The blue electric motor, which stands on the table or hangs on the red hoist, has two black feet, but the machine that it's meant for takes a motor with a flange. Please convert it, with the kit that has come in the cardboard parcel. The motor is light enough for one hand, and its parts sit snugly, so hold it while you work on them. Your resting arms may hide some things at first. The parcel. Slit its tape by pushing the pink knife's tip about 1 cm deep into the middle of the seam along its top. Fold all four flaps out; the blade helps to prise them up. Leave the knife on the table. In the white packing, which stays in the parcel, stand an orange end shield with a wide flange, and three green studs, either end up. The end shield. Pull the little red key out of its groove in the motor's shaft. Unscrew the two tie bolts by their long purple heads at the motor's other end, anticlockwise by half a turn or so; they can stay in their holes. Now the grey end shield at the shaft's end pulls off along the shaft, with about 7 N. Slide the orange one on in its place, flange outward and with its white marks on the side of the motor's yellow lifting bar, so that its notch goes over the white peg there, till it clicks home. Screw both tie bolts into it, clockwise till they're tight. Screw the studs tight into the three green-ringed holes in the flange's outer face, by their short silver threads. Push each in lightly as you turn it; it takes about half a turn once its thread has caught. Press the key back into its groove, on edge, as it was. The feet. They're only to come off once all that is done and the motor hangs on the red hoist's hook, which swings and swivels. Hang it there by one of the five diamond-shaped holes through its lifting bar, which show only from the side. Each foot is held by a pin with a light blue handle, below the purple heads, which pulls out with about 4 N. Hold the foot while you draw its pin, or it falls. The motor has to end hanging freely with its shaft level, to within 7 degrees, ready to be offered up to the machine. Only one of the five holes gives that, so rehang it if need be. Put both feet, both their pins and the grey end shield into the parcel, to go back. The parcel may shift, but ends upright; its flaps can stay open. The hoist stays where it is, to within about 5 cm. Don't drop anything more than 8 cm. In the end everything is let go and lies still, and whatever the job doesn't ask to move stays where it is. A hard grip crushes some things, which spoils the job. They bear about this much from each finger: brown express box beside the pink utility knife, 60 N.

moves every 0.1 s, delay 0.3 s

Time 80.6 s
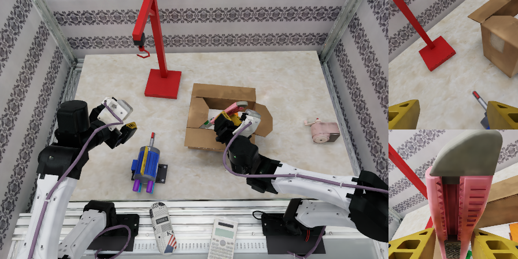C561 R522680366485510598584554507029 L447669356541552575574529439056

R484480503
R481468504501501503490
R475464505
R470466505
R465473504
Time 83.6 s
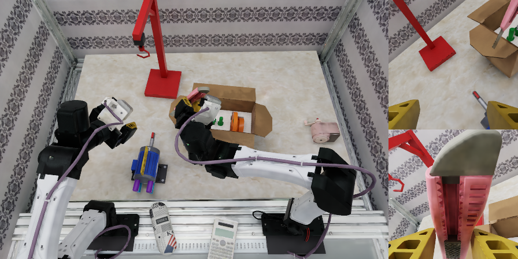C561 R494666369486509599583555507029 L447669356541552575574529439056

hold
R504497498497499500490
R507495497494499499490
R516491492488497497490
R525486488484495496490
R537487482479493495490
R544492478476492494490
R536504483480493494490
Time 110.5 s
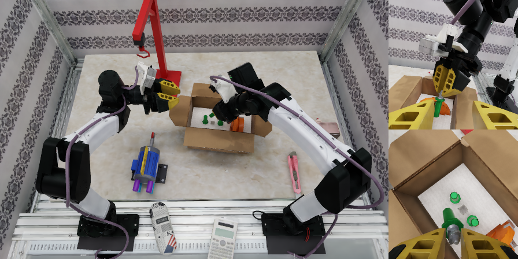C561 R515686372452579539572510569012 L487663369600497494493483402031

R489477509500514532490 L501505489496504499500
R489476508500513532490 L502509494494503499500
R489474507500511533490 L502510498493503500500
R490473507500511533490 L502507501495502499500
R490473506499509534490 L501505502497501499500
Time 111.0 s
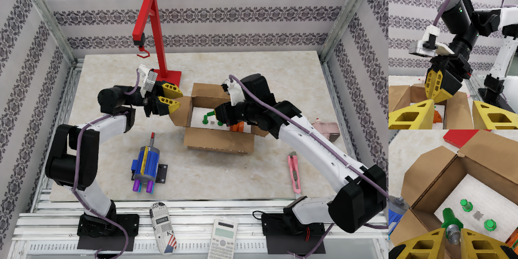C561 R515684370440565547578534552012 L488662364599493486485487402031

R490472505499508534490 L500502502
R490471504499507534490
R490470503499506534490
R490468502499505534490
R490467501498503535490
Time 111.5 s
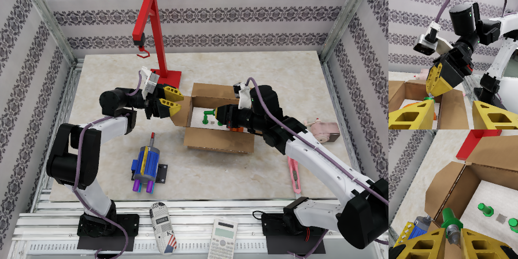C561 R514683368430548552570561538012 L488664363599494485484483403031

R490466500498502535490 L500501502
R491466499498501535490
R491465498498499534490
R490464496499498534490
R490463495499496534490
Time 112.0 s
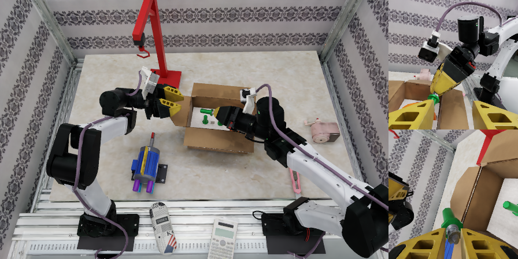C561 R513681367422530555550582526012 L488664363599494485484482403031

R489466494498495534490
R489469494497493533490
R487472493497492532490
R486473490497490531490
R486473488498489530490
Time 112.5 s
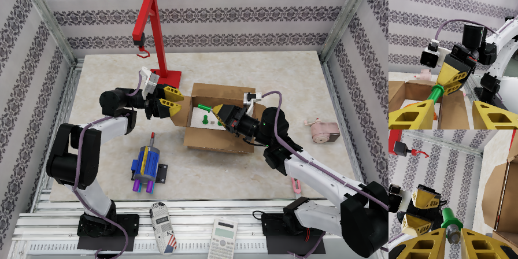C561 R511675365417505555516598515012 L488664363599494485484483403031

R490474489500491525490
R491475489501491522490
R492476489501491521490
R491480489500491520490
R492485489500491517490
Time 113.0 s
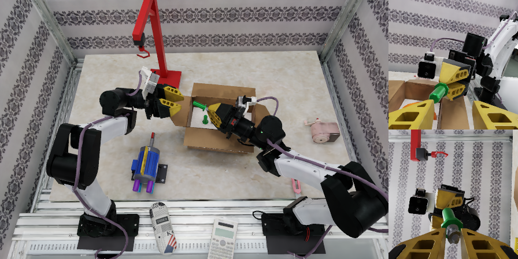C561 R507672365414486550486599504012 L488664363599494485484483403031

R494486489501492515490
R497487491502494512490
R498490492503496509490
R499492493504497506490
R499495494504497504490
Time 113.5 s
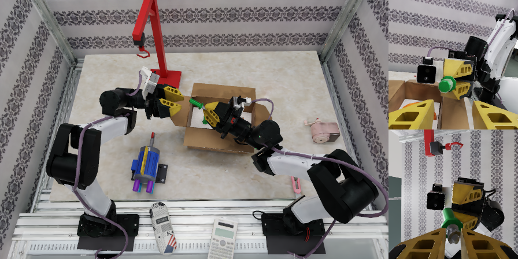C561 R504668363415473545469595498012 L488664363599494485484482403031

R498498495503497503490
R498499495503498503490
R499499496503498503490
R500496495503499502490
R501494496503499502490
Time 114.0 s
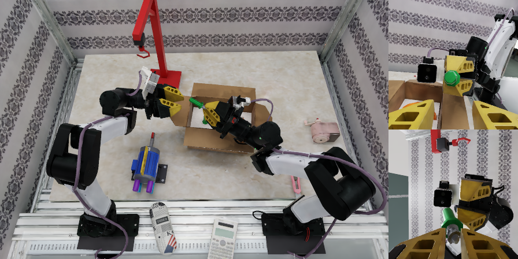C561 R504667362415469543465594498012 L488664363599494485484482403031

R501495497
R500497498
hold
hold
hold
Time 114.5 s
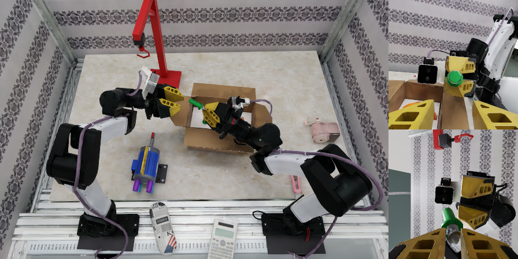C561 R503666361415466541463593500012 L488664363599494485484482403031

hold
L503499500500500499500
L505499499
L511497497499501498500
L514496497
L511496498
L510495499500499498500
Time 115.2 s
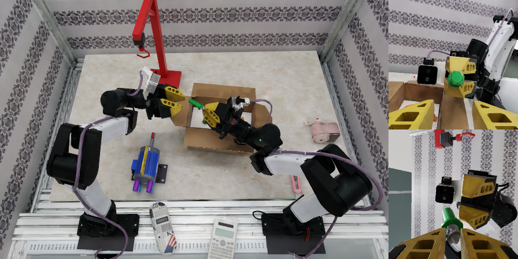C561 R503666361415466540463593501012 L489664363599493484483482403031

L509493499502499497500
L509491497502500497500
L507491497503500498500
L507492498503499498500
L507492498503499499500
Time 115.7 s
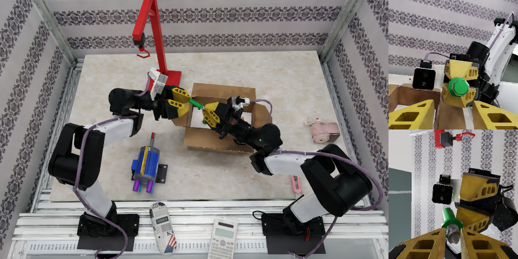C561 R503666361415466540463593501012 L495665363598491484482479404031

L506491498503500499500
L504489497504500499500
L503487496505500498500
L502486496505500498500
L500486496506500498500
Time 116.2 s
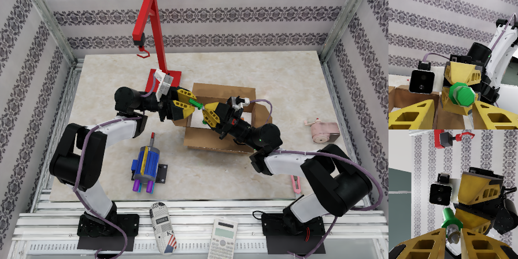C561 R503666361415466540463593500012 L498666362598490484482476404031

L499486496506500498500
L498486496506500499500
L498486496506500499500
L498486495506500499500
L498485495506501498500
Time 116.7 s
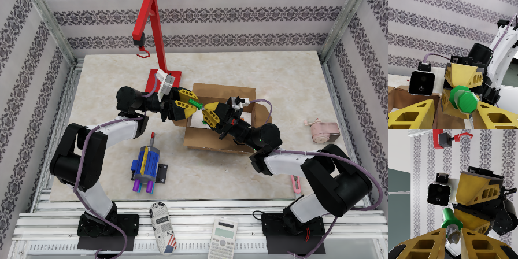C561 R503666361415467541463593500012 L499666363598490485483476405031

L498487496506501498500
L499491498504501499500
L499493498503501499500
L499495498
L499497498
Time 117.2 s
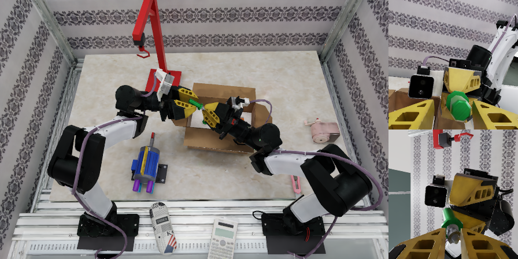C561 R503666361415467541463593500012 L499664362598490485483479404031

L499498498
hold
hold
hold
hold
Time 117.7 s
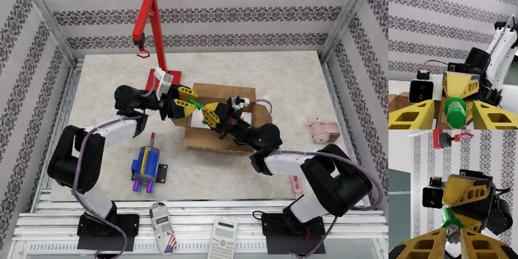C561 R503666361415467541463593500012 L499662362598489484482482403031

hold
L500501499500500501469
L500501499500500500469
L500501500500500500488
L500501500500500500488
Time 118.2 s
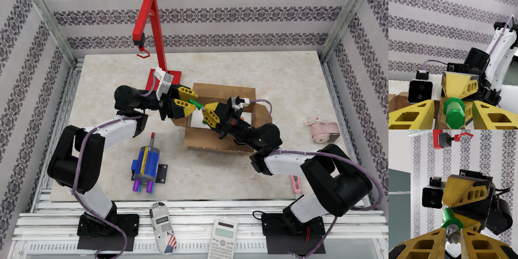C561 R503666361415467541463593500012 L499662362598489484482481403031

L500501500500500500488
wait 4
R501499500500500500520
R501500500500500500520
R500500500500500500516
hold
hold
hold
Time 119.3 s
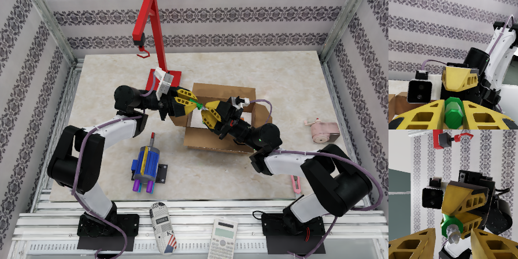C561 R503666361415467541463593500030 L499662361598489484482481403013

R504501499
R507503498
R514507496
R519507493
R521503495
R518498495503500503500
R516492495502501502500
R517491496500503501500
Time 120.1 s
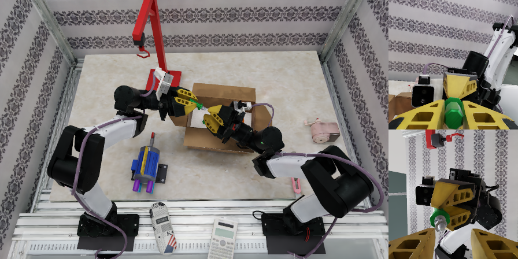C561 R506671360414470541466594497030 L499662361598489484482482403013

R524488496497507497500 L500503501499498501490
R529494498493511492500 L501504502499496502490
R532501500488514487500 L502508504498491504490
R531511503484516483500 L503513507498486507490
R529521507480518480513 L506520512497482511490
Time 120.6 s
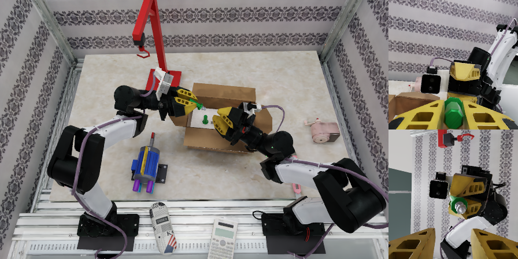C561 R513666356416467542465594502030 L499662361598489484482482403013

R528523510478520478513 L509528517497480515490
R528517510479520477518 L510537522497481520490
R530513507480520477512 L510540524498483523490
R532514505480519476512 L510536524501486525490
R533515502480519476507 L509533520503489526490
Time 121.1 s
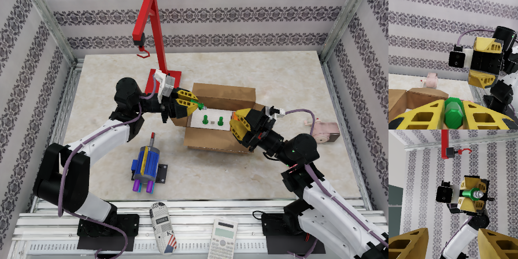C561 R523661350418481555478597501042 L500662361600495494494484401013

R533514501482518476505 L508535517503493527490
R533512498484516477500 L508540517502496529490
R529512499487513481500 L507546516501499530490
R525511500489511485500 L506547514500502530490
R517511502492509489500 L505545510500504529490
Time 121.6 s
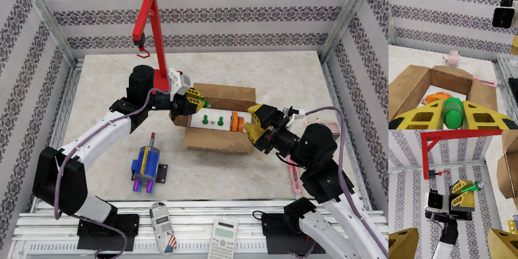C561 R533658348429511570502599486060 L504670369597522511513489401013

R512508504495507493500 L504541508501506528490
R509504506497506495500 L503539504501509528490
R507499506498505497500 L502537503500510527490
R505497506499504498500 L500531499499509521490
R505495506500504499500 L498531496497509519490
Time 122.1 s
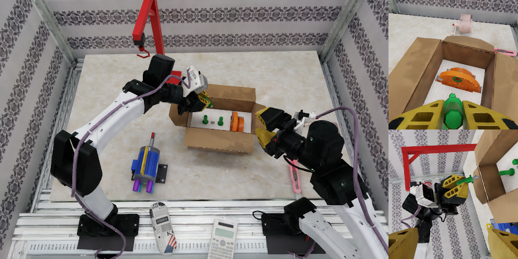C561 R539661346437527573514596476060 L508680375586550511514498401013

R504495506501503499500 L497529494497509518490
R503497504 L500525497497509517490
R503497503 L499522495497508513490
R502498502 L498522494496508513490
R501499501 L498523493496509514490
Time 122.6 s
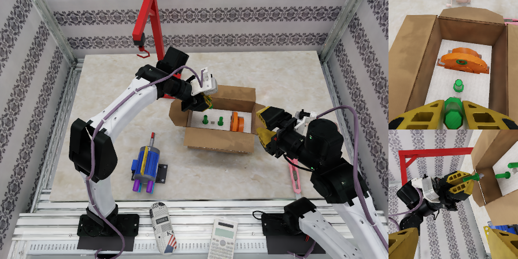C561 R540661347440529574516596475060 L509686378574567505505503400013

L500521495496510514490
L500522493496509513490
L497522491495508513490
L496520490494506510490
L497517492495505507490
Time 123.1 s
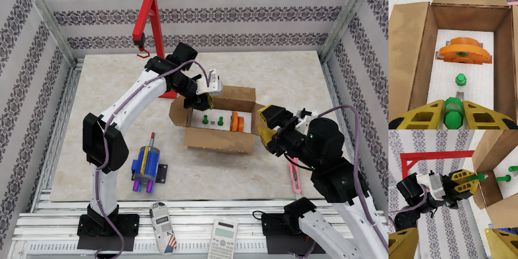C561 R541660347441529575516596475060 L511689379565576501496505400013

L497515492495504505490
L498514493495503504490
L499513494495502504490
L499513495495502504490
L500511495496502503490
